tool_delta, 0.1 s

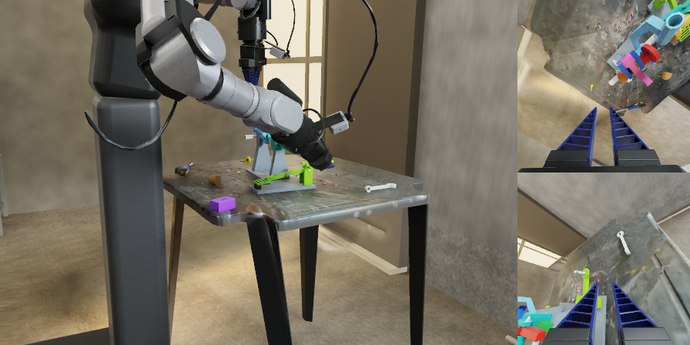R 182 234 1180, 59 43 68, 34 64 -69, 25. L -19 76 1520, 5 100 3, -41 5 -91, 25. Camera 325, 0 22 98, 100 0 0

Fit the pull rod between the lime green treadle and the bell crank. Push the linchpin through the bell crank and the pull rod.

R511501510496499493501 L487486519500499503501
